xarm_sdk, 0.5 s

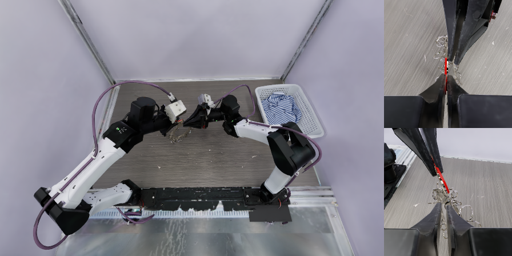R 273 56 222, -16 99 3, 99 16 0, 8. L 255 92 263, 53 -67 -51, -84 -50 -21, 3. Camera -112 15 856, 49 2 -87, 0 -100 -3
right.set_servo_cartesian([273.0, 56.1, 222.0, -6.3, -88.1, -74.5])
right.set_gripper_position(77)
left.set_servo_cartesian([255.5, 92.4, 262.7, -157.4, -56.1, -78.2])
left.set_gripper_position(33)

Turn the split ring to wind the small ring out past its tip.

right.set_servo_cartesian([275.1, 56.1, 219.6, -19.5, -88.2, -62.2])
right.set_gripper_position(82)
left.set_servo_cartesian([255.0, 92.7, 262.0, -157.5, -56.0, -78.0])
left.set_gripper_position(0)
